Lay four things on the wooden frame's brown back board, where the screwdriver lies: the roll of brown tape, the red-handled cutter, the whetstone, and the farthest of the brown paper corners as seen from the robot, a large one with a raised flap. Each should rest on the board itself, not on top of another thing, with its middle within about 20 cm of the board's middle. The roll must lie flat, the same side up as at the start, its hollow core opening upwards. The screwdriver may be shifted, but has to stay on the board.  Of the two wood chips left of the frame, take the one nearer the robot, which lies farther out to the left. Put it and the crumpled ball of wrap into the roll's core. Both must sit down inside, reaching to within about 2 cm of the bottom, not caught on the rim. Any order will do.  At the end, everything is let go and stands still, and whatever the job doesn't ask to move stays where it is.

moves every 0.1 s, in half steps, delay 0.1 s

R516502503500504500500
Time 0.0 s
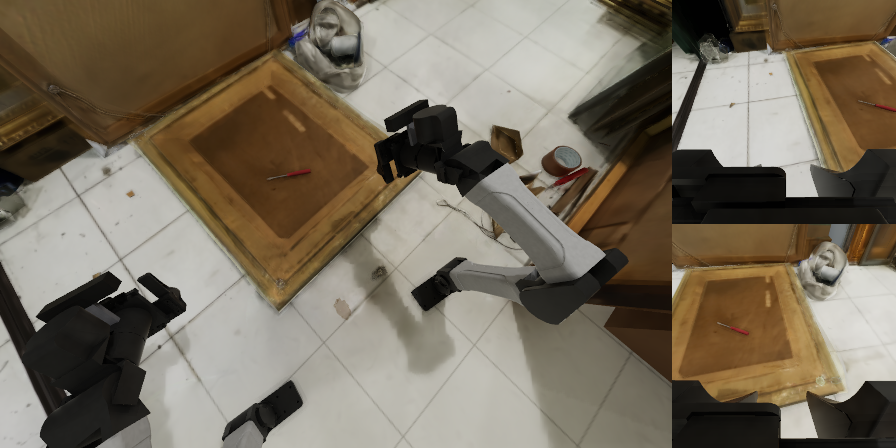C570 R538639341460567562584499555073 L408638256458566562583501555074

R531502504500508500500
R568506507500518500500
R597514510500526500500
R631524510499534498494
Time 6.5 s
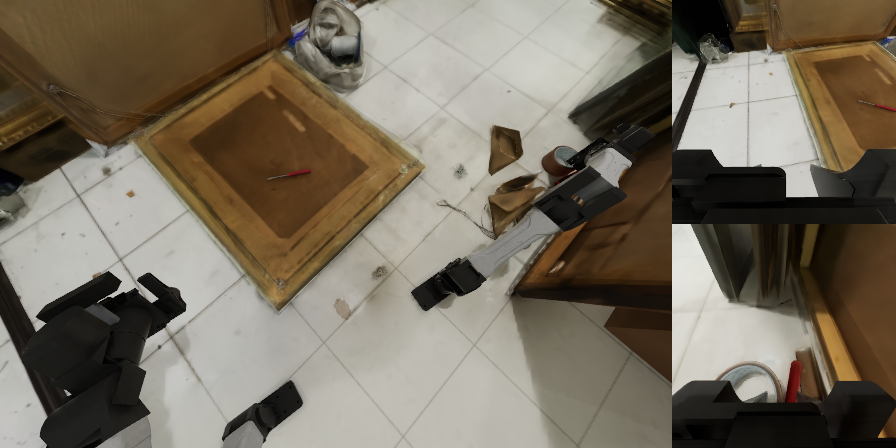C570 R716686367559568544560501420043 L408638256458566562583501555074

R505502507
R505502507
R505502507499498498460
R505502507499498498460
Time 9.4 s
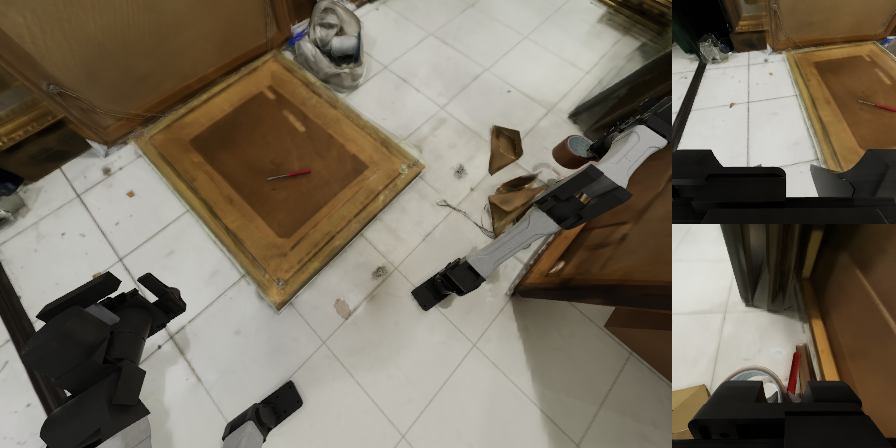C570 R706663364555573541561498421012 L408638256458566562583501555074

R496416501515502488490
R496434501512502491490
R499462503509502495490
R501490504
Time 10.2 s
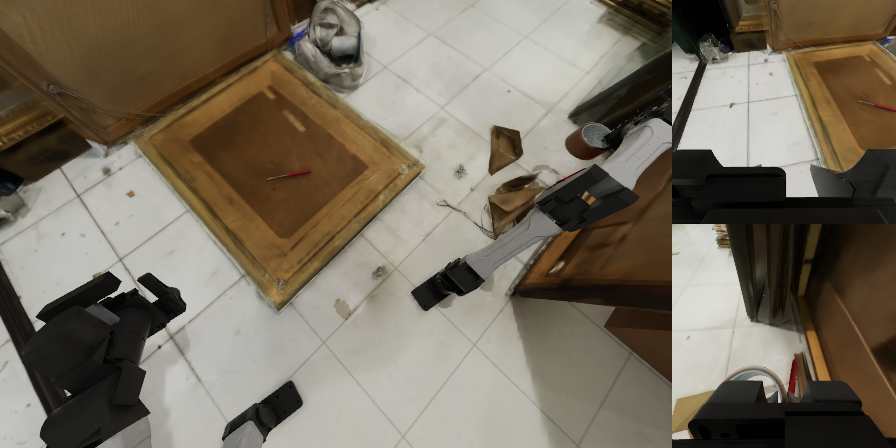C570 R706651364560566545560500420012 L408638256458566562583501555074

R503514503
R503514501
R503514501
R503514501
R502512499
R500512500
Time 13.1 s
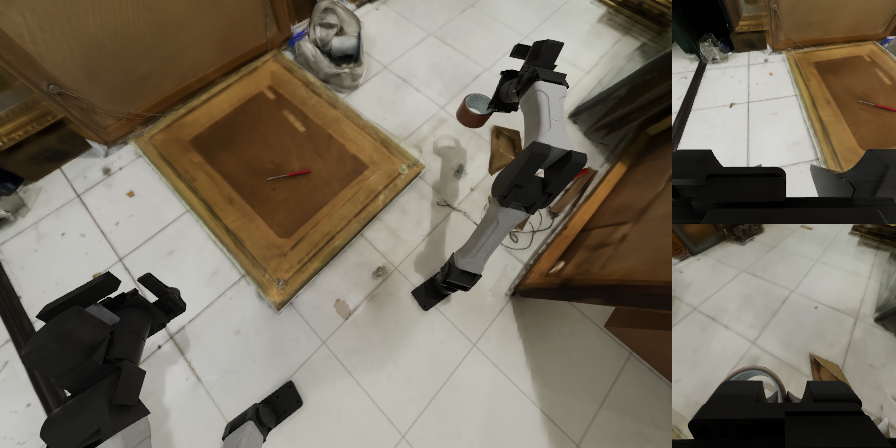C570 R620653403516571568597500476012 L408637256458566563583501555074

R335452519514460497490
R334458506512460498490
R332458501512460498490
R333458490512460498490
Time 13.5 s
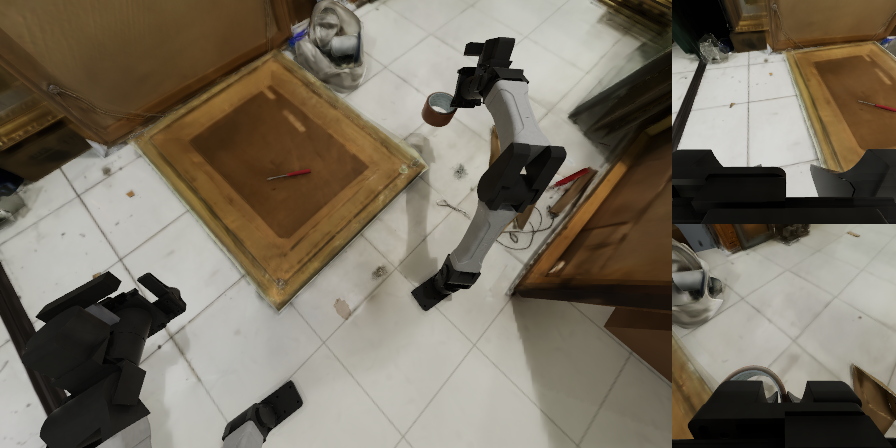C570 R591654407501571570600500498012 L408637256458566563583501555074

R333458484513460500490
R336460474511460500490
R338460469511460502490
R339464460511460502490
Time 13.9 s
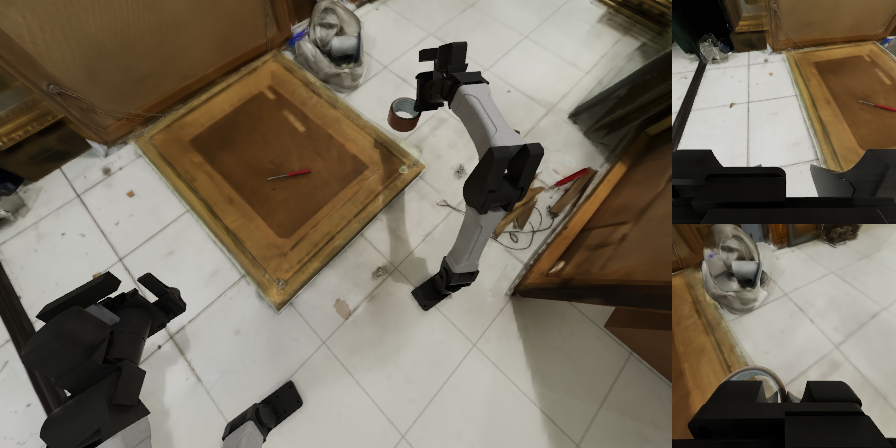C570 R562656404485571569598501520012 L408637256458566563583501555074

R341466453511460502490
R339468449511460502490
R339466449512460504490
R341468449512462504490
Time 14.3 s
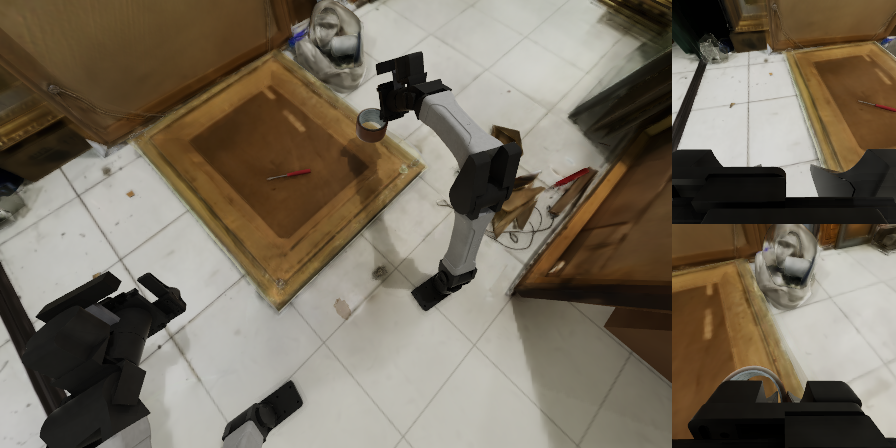C570 R537658397472571565592501539012 L408637256458566563583501555074

R343478448510462503490
R344486445508464504490
R344496445508464504490
R347504440505466502490
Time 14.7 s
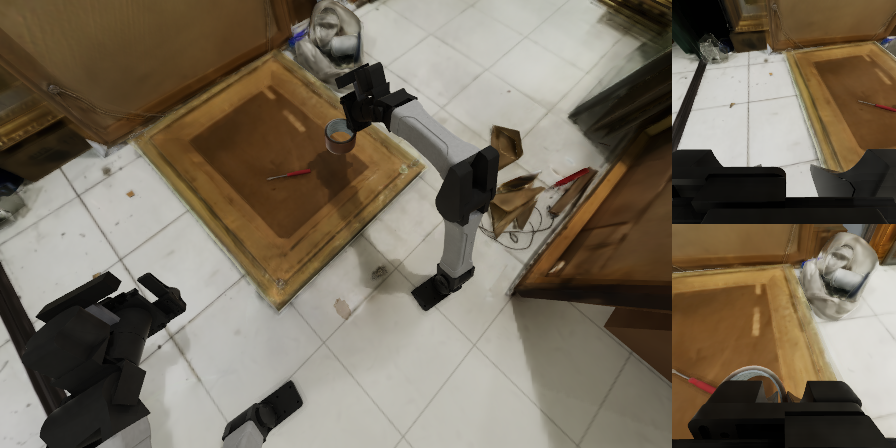C570 R510657387458569559582501558012 L408637256458566563583501555074

R348508433505468502490
R349506429505470502490
R354504425505472502490
R357504422505474502490
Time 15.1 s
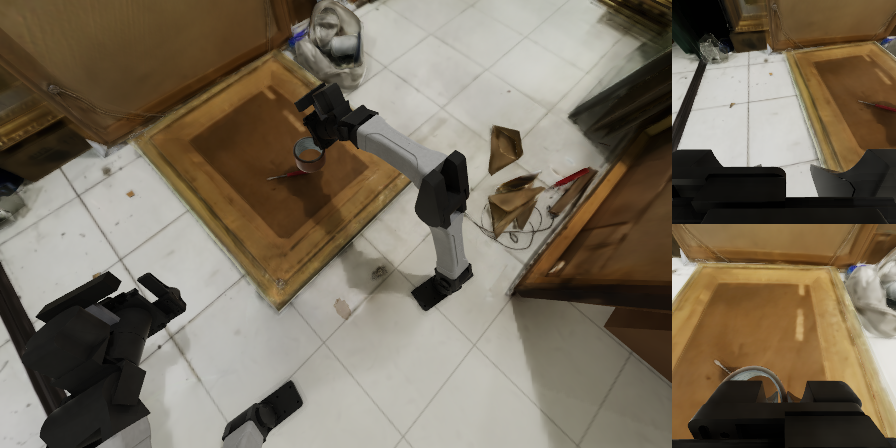C570 R484662374447569549569501573012 L408637256458566563583501555074

R363506420503478503490
R376508421503482501490
R390512425500484500490
R416528443499490498490
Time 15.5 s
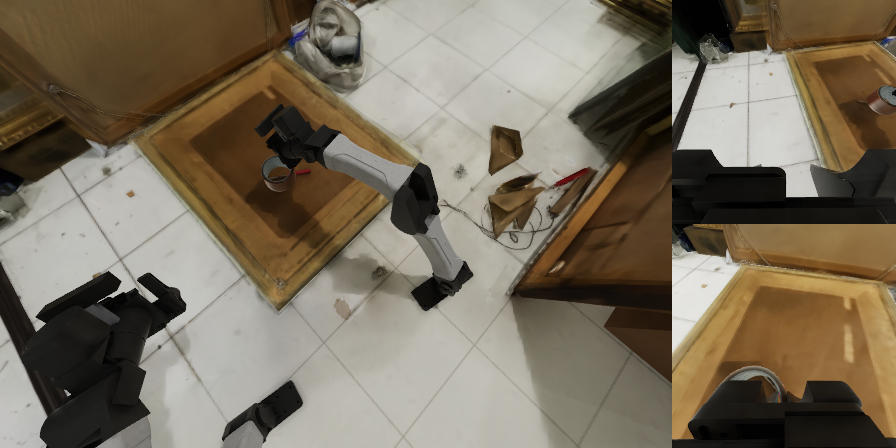C570 R456665357437566540554500584012 L408637256458566563583501555074

R439542460499494498490
R469554486
R488554507
R497538522503506501490
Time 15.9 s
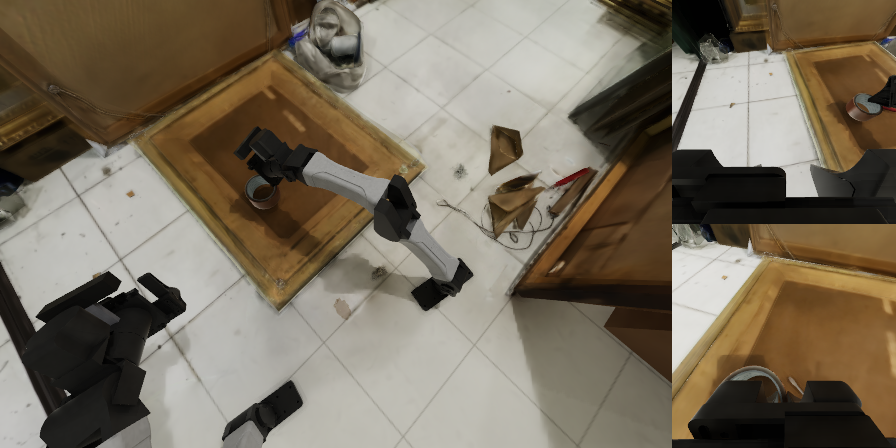C570 R447673349436568535549501587012 L408637256458566563583501555074

R500526523503506503490
R501518521501506504490
R502516518501506504490
R506512517501506502490
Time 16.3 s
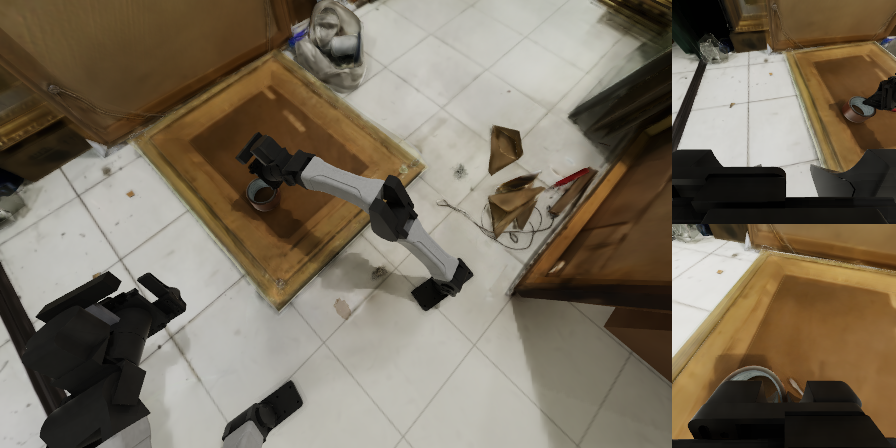C570 R446678350435567536549500587012 L408637256458566563583501555074

R507510514
R513512512499504498517
R513512512499504496517
R513512512499504496517
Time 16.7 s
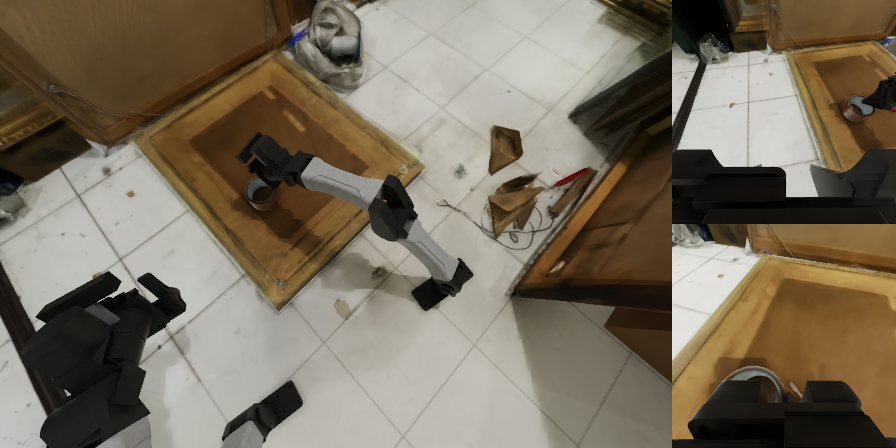C570 R445678351434566537550501587030 L408637256458566563583501555074

R515512512499504496500
R514512510
R511512507
R507510502
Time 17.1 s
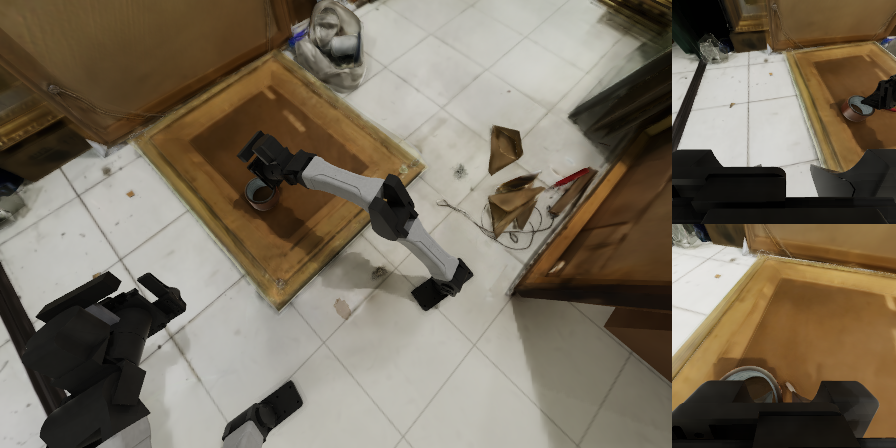C570 R446678352435566538551501586029 L408637256458566563583501555074

R506508498
R506506498
R506508498
R506506498
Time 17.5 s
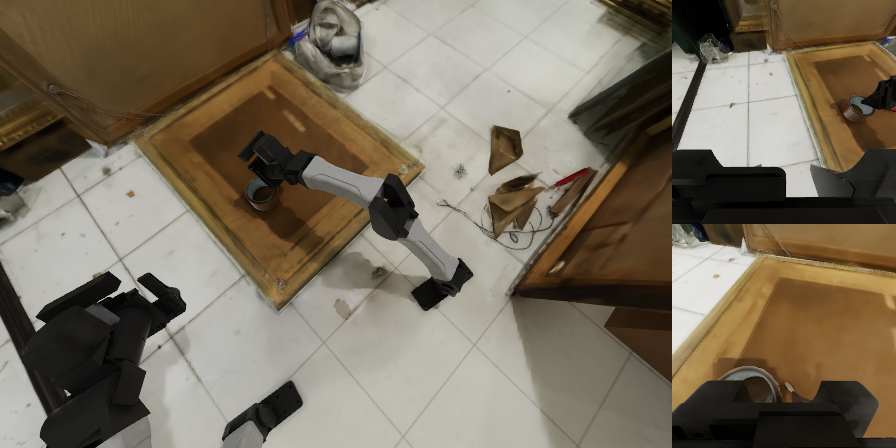C570 R446679352435566538551501586029 L408637256458566563583501555074

R506506498
R506504498
R503504497
R503504497
R503502497
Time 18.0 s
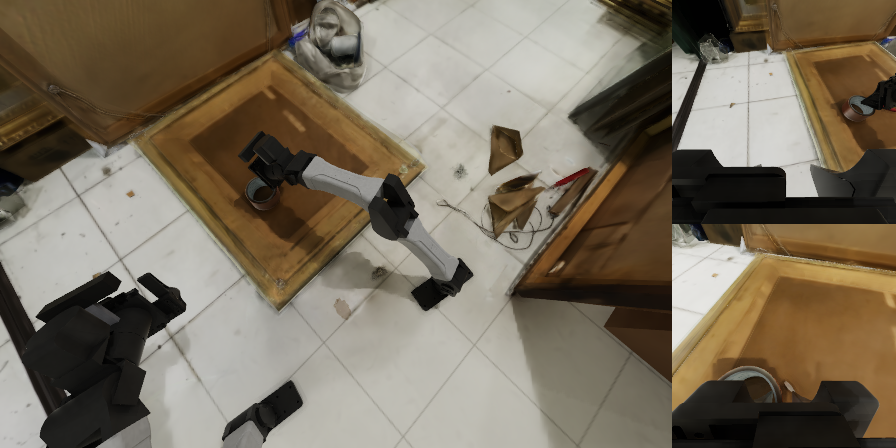C570 R446679352436566538552501586029 L408637256458566563583501555074

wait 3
R503502497
hold
hold
R497496499
R496494499
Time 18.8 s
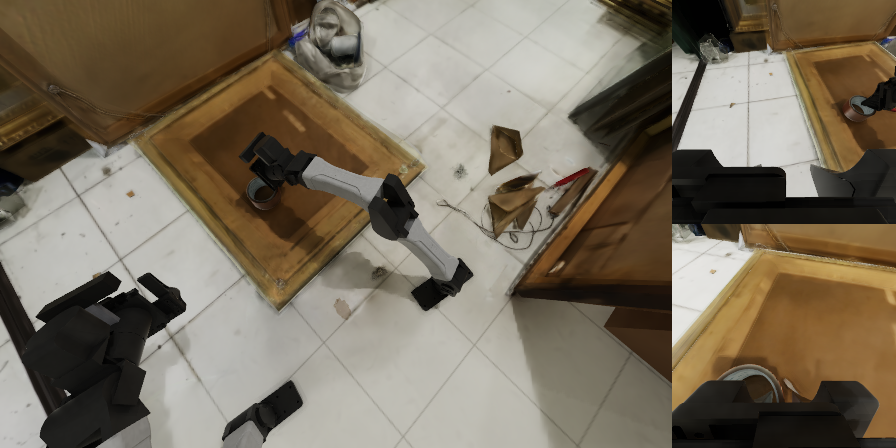C570 R447680352437568538552500586029 L408637256458566563583501555074

R496494499
R496476501
R496460501
R498430501
R496404499
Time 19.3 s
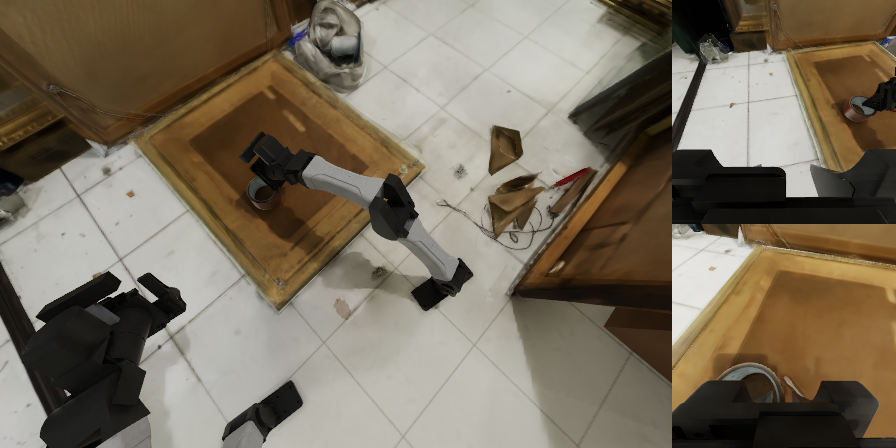C570 R448679352438569537552500586029 L408637256458566563583501555074

R512392491503500508500
R532398478
R565410474500504500500
R580392480502508506500
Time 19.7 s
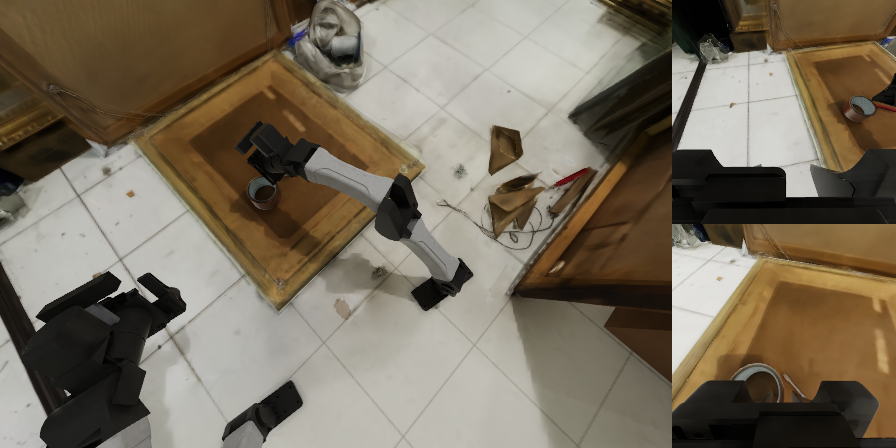C570 R451669350439570537552500586029 L408637256458566563583501555074

R603390514509518512500
R621398548510530516500
R637422580512540517500
R640442599515546518500
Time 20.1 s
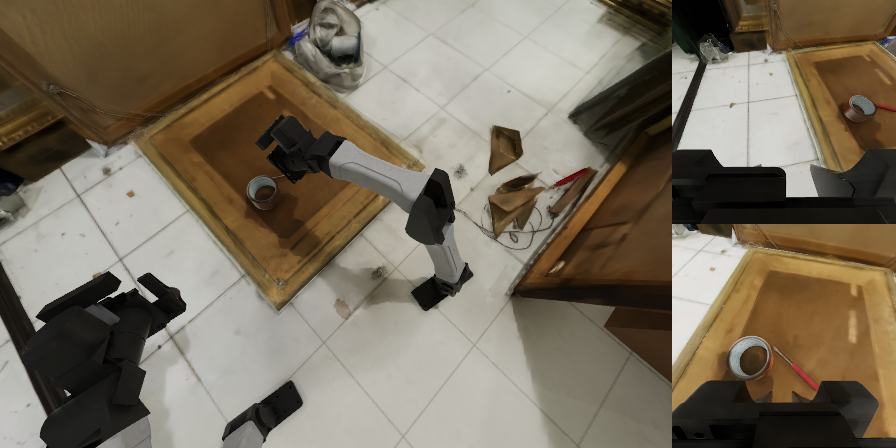C570 R474659350446573542560498580029 L408637256458566563583501555074

R640454599515548518500
R635454596515548518500
R630446596518546519500
R630442596519546519500
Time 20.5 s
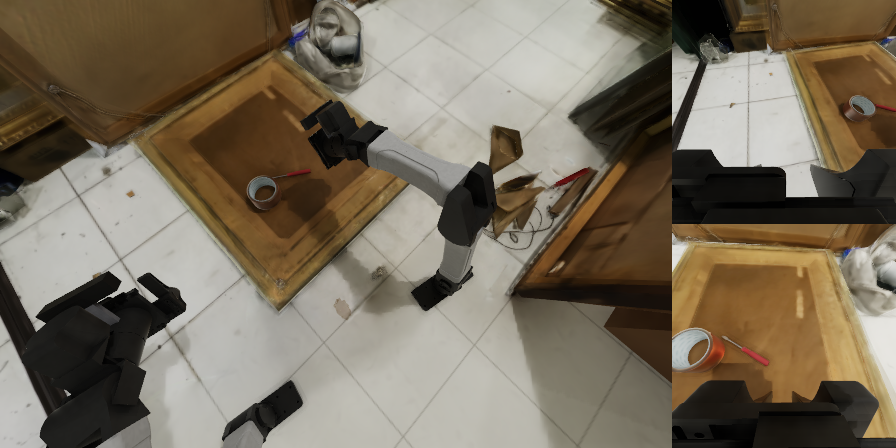C570 R498661362459574553576496565029 L408637256458566563583501555074

R635442592519546519500
R640446588519546517500
R645450579518546515500
R649450572520548514500
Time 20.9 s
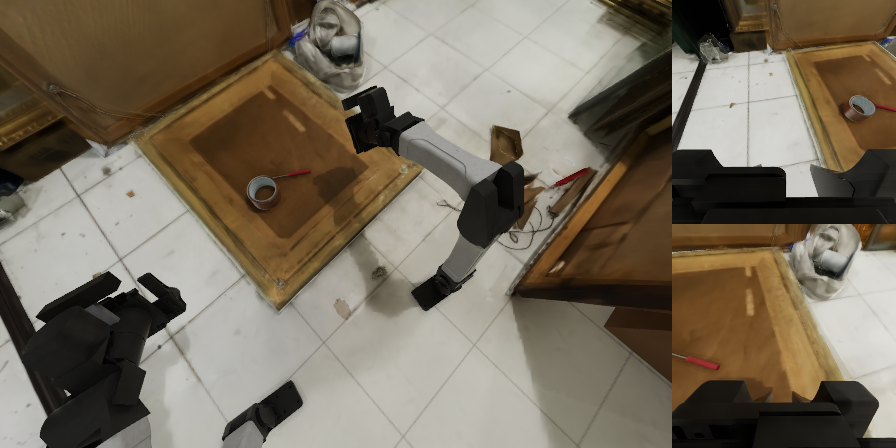C570 R524660374473572564590495544029 L408637256458566563583501555074

R651450560519548512500
R653450553521548512500
R657448546523548511500
R662448537522550509500
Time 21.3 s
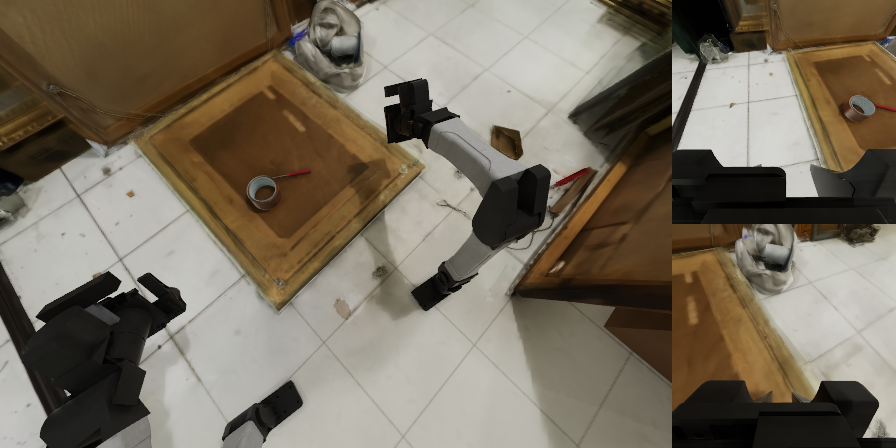C570 R555660382493571570599494516029 L408637256458566563583501555074

R663448527522550509505
R665448521522550507505
R664450513522550507506
R667450510523550505500
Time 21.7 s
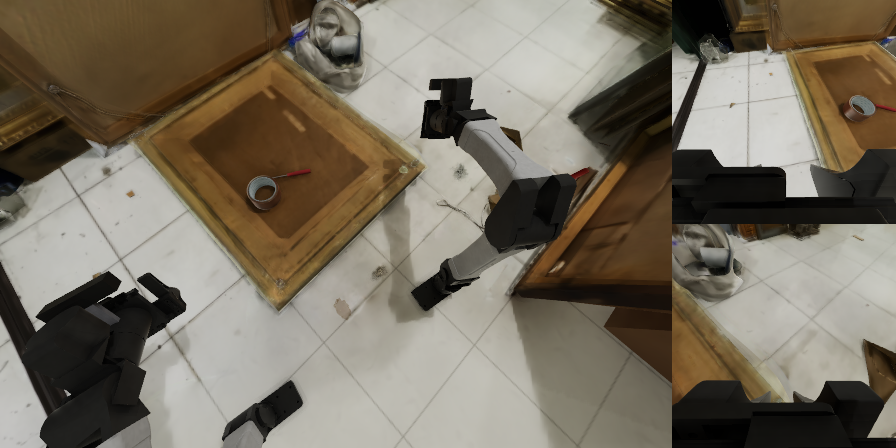C570 R581658383510569571599493492033 L408637256458566563583501555074

R668452507522550503505
R668452507522550503500
R668452507522548501505
R670452511523548500500
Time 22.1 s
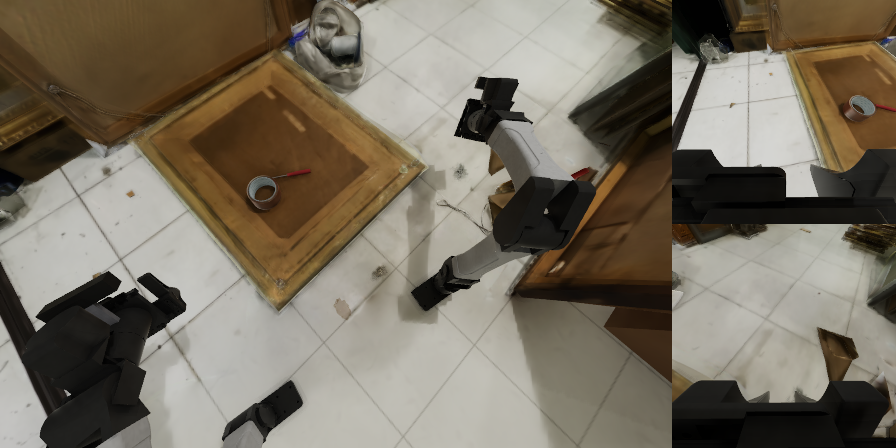C570 R613657380532568566592493462038 L408637256458566563583501555074

R672458512523548498500
R672472510521546499500
R672490500519544500500
R672498493518542498500
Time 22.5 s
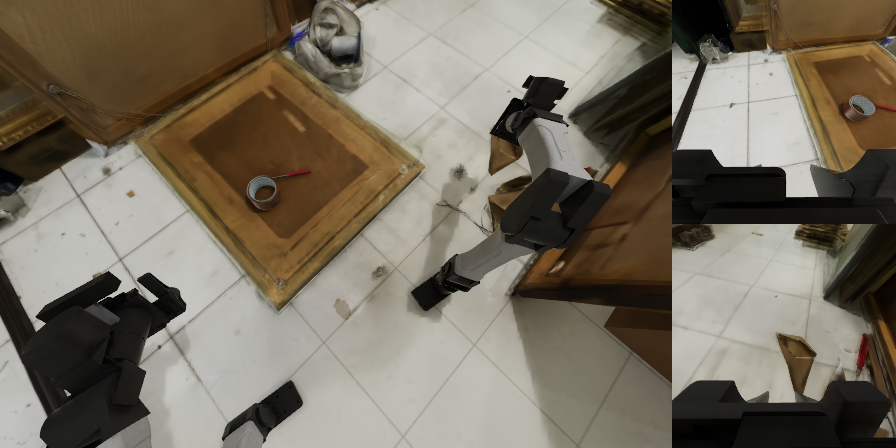C570 R641657376549566557579494440039 L408637256458566563583501555074

R669504486519540495505
R669508484521538494505
R665514479521536493500
R663520475521534493500
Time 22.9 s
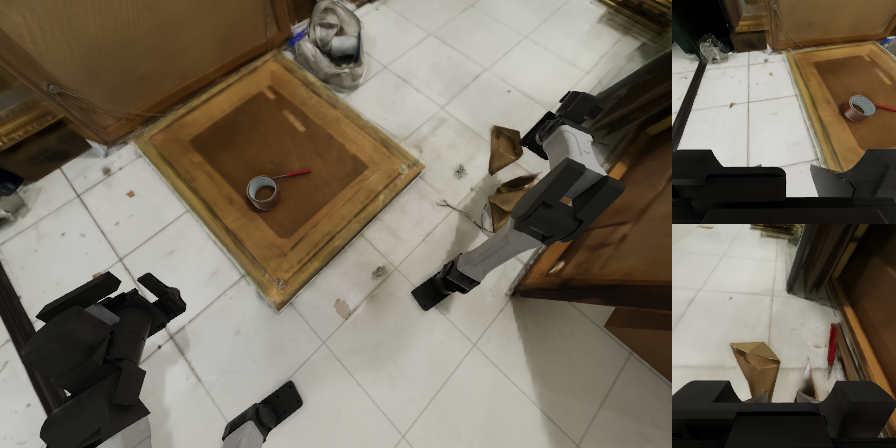C570 R664664369558567546566494425044 L408637256458566563583501555074

R652522473522528490500
R644522474522524490500
R625516482521520488500
R614510491521516488500
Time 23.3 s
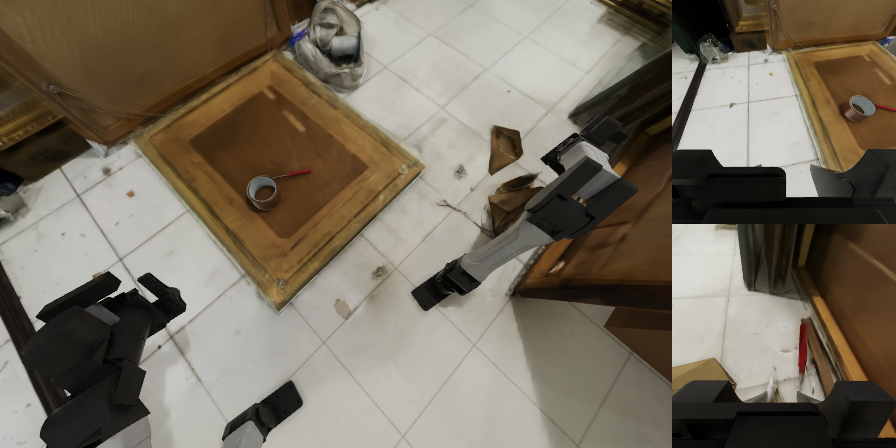C570 R688676356566567534550494414044 L408637256458566563583501555074

R594498502519510489500
R584490508519508487500
R566480517519504487500
R552476520517502488500
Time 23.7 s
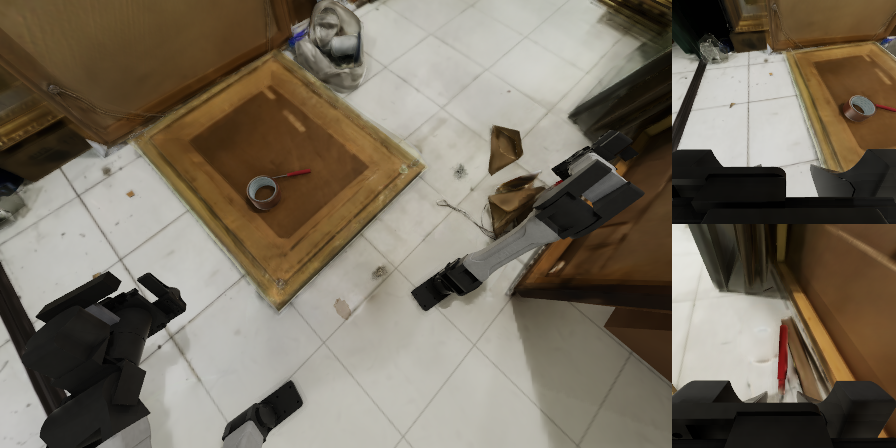C570 R699681352569566530544495410044 L408637256458566563583501555074

R539474524516500490500
R531472527516498490500
R527470527516498490500
R524472525514498491500
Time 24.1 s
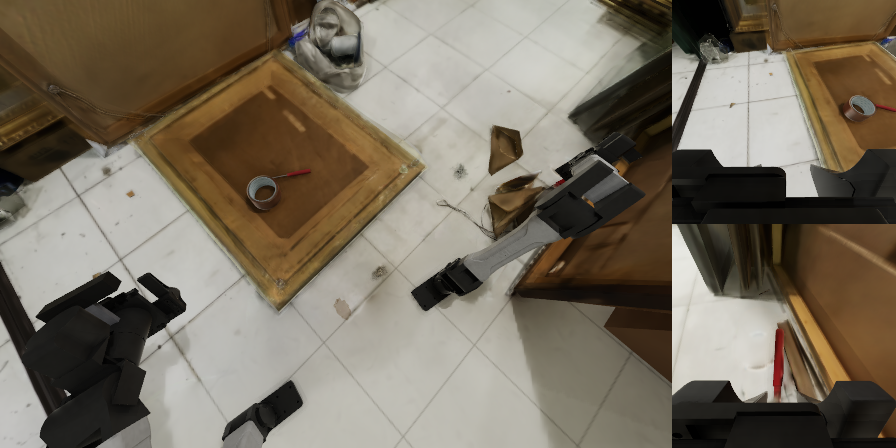C570 R700681352570565530543496410044 L408637256458566563583501555074

R523474523514498491500
R523474523514498491500
R520476520512498491500
R516482514509500495500
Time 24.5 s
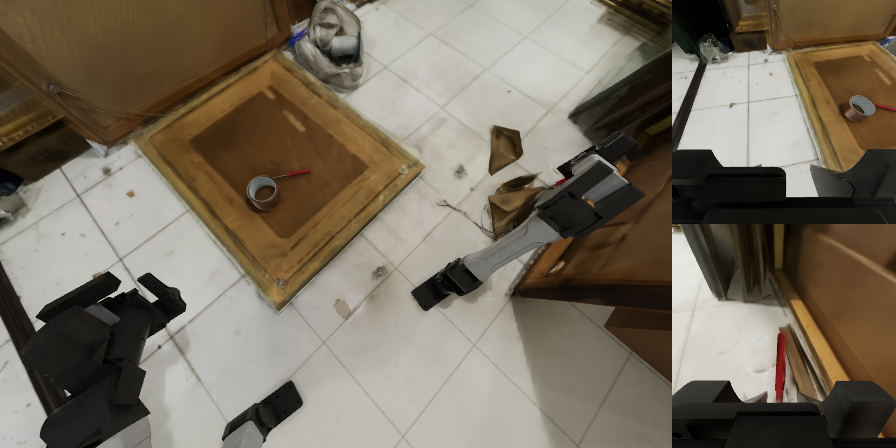C570 R702679354571562534544498410044 L408637256458566563583501555074

R507492508
R501500502
R497506499
R497506497
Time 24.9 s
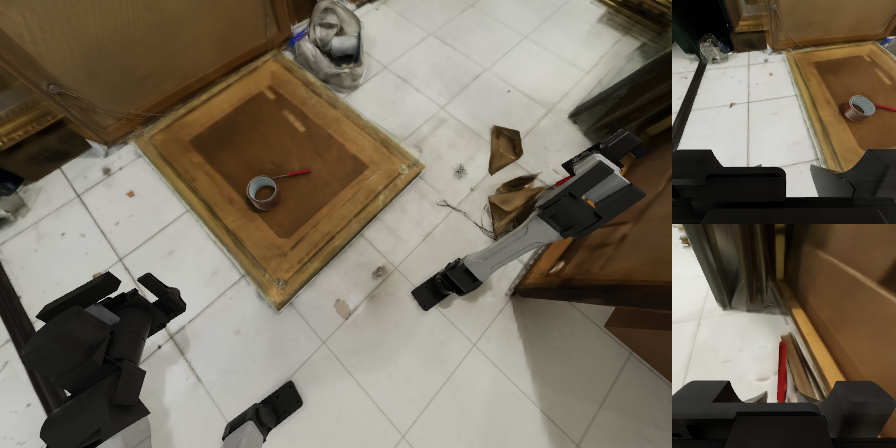C570 R704677356572559535544499410044 L408637256458566563583501555074

R497506497
R497504497
R497504497
R497504497
R497504497
R497504497
R497504497
R497504497
R497504497
R497504497
R499502498
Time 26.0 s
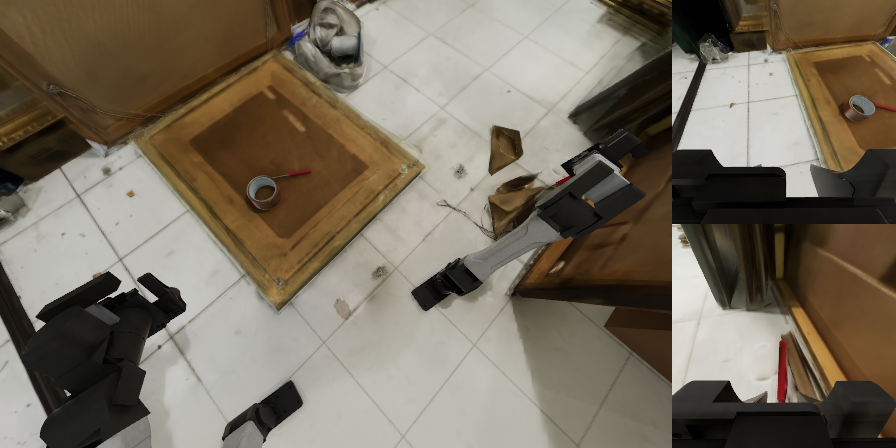C570 R704678355572560535544500410044 L408637256458566563583501555074

R500504500
R500506500
R504512505
R507518508
R513528512500500500493
